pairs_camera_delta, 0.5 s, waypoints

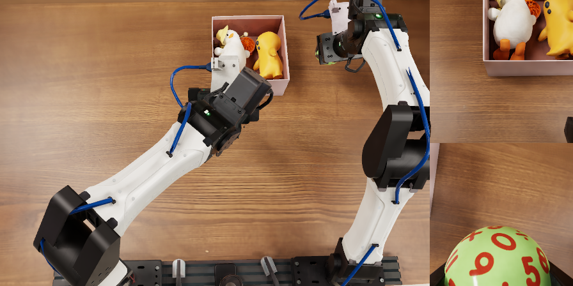R 286 -230 894, -7 -9 99, 99 -16 6, 56. L 19 -102 773, 2 -40 92, 100 0 -2, 95. Camera 893, 0 -30 -95

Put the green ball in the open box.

R: position x=-74 y=-4 z=-45 rotation rx=+3.4 ry=-1.2 rz=-2.5 grip=-41 | L: position x=-22 y=+33 z=-15 rotation rx=+1.5 ry=+0.3 rz=-0.9 grip=+1
